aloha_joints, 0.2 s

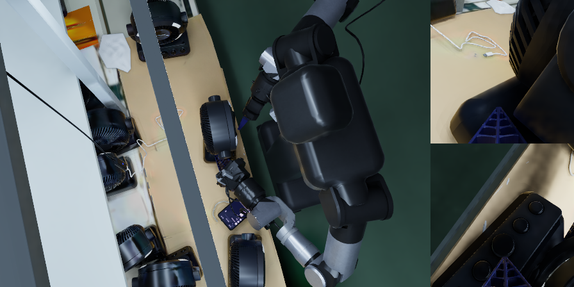R joints 45 -45 24 -140 159 -25 -24, 165 -138 65, 51 49 -71, 43 58 70, 0. L joints -18 43 -62 -104 -176 2 -135, 278 -66 76, 40 -88 -26, -80 -48 37, 0. Camera 346 165 1586, -5 -18 -98, -96 27 0
[-0.315, 0.749, -1.086, -1.823, -3.066, 0.041, -2.352, 0.00, 0.792, -0.783, 0.412, -2.446, 2.782, -0.437, -0.413, 0.00]

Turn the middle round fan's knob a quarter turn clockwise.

[-0.309, 0.745, -1.086, -1.812, -3.127, 0.031, -2.411, 0.00, 0.792, -0.783, 0.412, -2.446, 2.782, -0.437, -0.413, 0.00]
